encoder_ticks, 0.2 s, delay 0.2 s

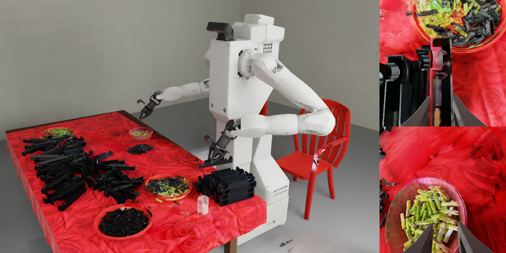R joints 43 -34 -42 97 -55 -39 23, 320 -670 124, 75 8 -66, -23 -90 -37, 27. L joints -24 58 -19 -134 70 36 -44, 363 237 153, 59 -11 -80, -20 -98 -2, 22. Camera 1347 1508 926, -52 -78 -34, -83 56 0
2537,1666,1571,3148,1426,1601,2310,27,1775,2706,1835,520,2841,2461,1550,22

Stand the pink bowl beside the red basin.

2536,1651,1564,3120,1428,1602,2315,27,1778,2708,1829,520,2847,2459,1547,0
